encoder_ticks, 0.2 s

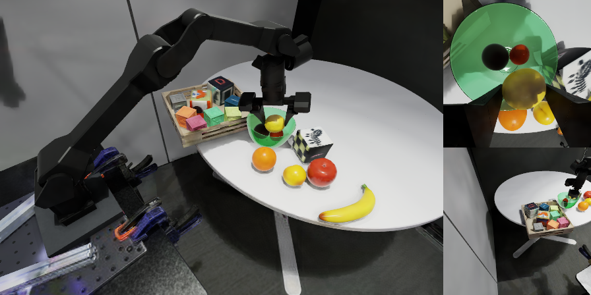R joints -10 145 129 -62 4 -42, 526 -103 105, 18 -11 -98, 51 -84 19, 53. Camera 73 -383 501, 47 53 -70, 75 -66 0
1939,3701,3513,1341,2099,1574,53

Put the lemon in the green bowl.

1938,3711,3491,1370,2094,1572,49
